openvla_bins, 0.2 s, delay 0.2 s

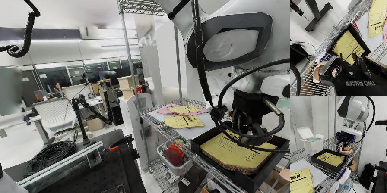R 279 117 300, 24 84 48, 31 -54 78, 46. Camera 342, -16 -96 -23

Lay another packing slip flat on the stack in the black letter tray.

125 125 144 127 133 129 161
